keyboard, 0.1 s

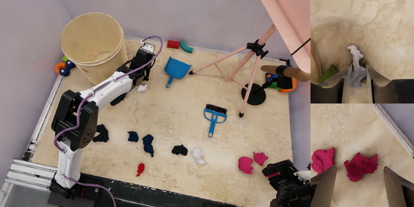R 476 700 -45, 60 64 48, 63 0 -78, 73. L -66 731 417, 7 72 69, 97 12 -22, 21. Camera 755, 0 94 33, 100 0 0

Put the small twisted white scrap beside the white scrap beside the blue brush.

R> r3 w1 L> d2 r7 s2 x4
